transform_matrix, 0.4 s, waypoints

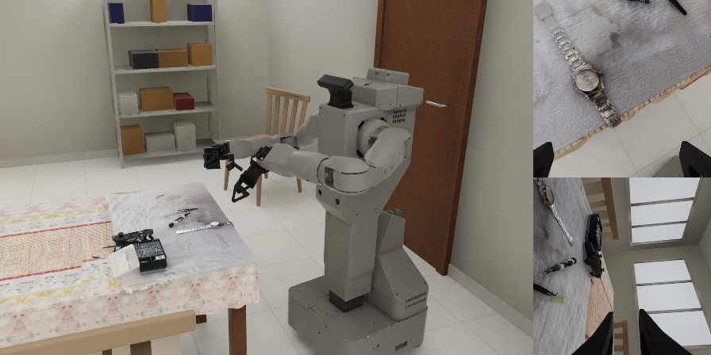R 511 -395 163, 65 76 -1, 7 -5 100, 19. L 525 -97 122, 43 -39 -81, -67 -74 0, 89. Base. Camera 1407 1553 879, -49 -80 -34, -85 53 0
right matrix: -0.760 0.072 0.645 0.511 0.643 -0.055 0.764 -0.395 0.090 0.996 -0.005 0.163; gripper: 0.019
left matrix: 0.603 -0.672 0.431 0.525 -0.548 -0.741 -0.388 -0.097 0.580 -0.003 -0.815 0.122; gripper: 0.089
base: 0.000 0.000 0.000

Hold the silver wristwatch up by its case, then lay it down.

right matrix: -0.761 0.073 0.644 0.511 0.642 -0.052 0.765 -0.395 0.089 0.996 -0.007 0.163; gripper: 0.020
left matrix: 0.603 -0.671 0.432 0.526 -0.548 -0.741 -0.388 -0.097 0.580 -0.003 -0.815 0.122
base: 0.019 -0.008 0.013
